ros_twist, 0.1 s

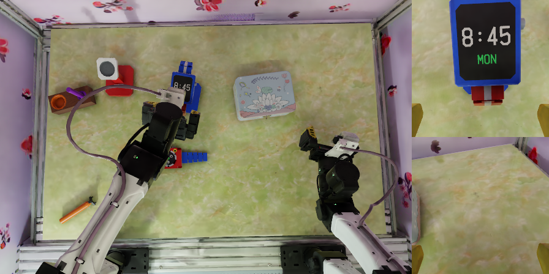R 382 -346 85, 89 -21 -41, -24 -97 -4, 93. L 451 103 149, 64 -14 -76, -24 -97 -2, 93. Camera 307 20 862, 9 0 -100, -2 -100 0

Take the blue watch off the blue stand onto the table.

right_twist: {linear: {x: 0.000, y: 0.000, z: 0.000}, angular: {x: 0.00, y: 0.00, z: 0.00}}
right_gripper: {position: 0.093}
left_twist: {linear: {x: 0.010, y: -0.005, z: -0.005}, angular: {x: 0.00, y: 0.00, z: 0.00}}
left_gripper: {position: 0.093}
